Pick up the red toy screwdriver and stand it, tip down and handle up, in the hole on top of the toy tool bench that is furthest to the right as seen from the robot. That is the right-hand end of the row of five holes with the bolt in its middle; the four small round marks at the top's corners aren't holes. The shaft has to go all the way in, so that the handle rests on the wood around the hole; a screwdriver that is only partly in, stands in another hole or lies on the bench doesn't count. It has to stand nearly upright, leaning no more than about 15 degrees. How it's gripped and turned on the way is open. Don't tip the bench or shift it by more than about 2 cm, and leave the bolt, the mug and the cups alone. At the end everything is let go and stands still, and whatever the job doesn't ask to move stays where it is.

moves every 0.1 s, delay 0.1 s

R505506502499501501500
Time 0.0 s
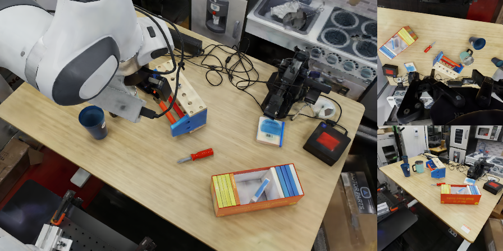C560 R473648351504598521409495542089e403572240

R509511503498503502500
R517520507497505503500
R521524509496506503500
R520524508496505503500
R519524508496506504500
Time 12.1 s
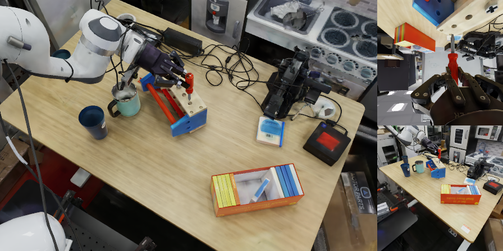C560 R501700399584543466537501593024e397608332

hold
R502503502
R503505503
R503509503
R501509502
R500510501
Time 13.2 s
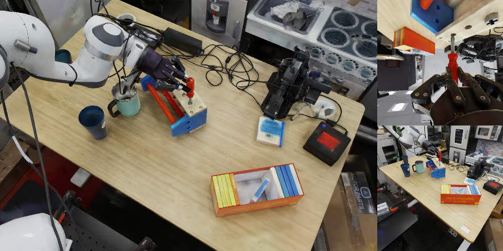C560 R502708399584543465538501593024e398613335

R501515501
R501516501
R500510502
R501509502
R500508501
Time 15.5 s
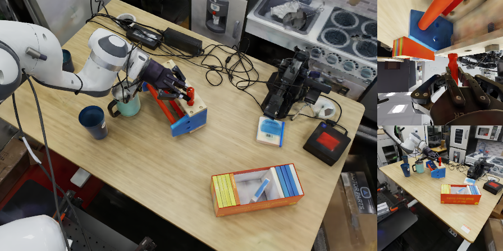C560 R502719400584543466538500593033e398620338

R500500499500500500512
hold
hold
hold
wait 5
R496496502500500500540
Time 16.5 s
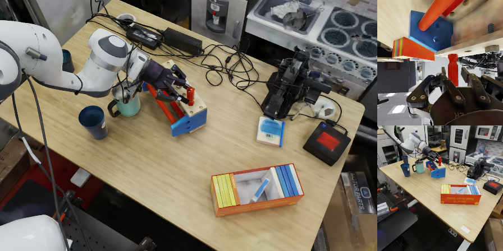C560 R502719399584543466538500593045e398619338

R491492504500500500540
R479480508500500500540
R471473510499500500532
R470463510499500500523
R475459508499501500514
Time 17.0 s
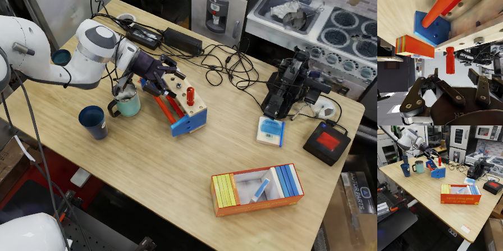C560 R491708404584543467537500593084e395615335

R489475504500501500505
R498493501
R503506499
R501503501
R499499501
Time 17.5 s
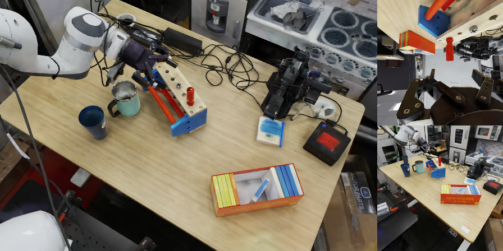C560 R488702405584543466537500593089e393611333

hold
hold
hold
hold
hold
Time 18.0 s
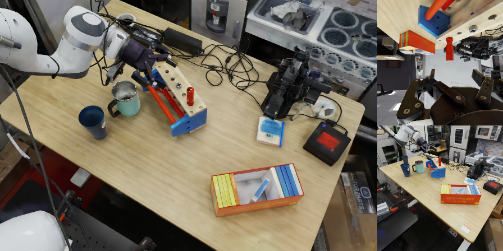C560 R488702405584543466538500593089e393611333

hold
hold
hold
hold
hold
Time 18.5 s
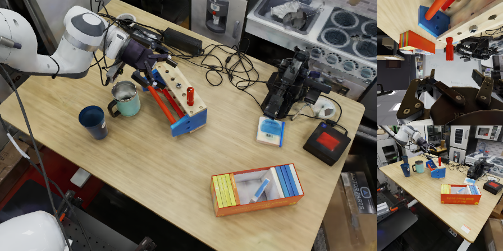C560 R488702405584543466538500593089e393611333

hold
hold
hold
hold
hold
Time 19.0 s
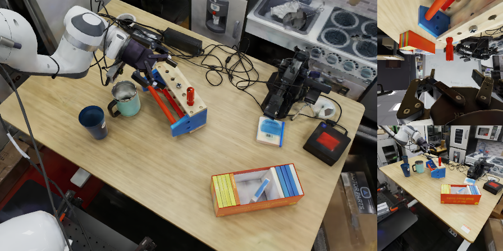C560 R488702405584543466538500593089e393611333

done
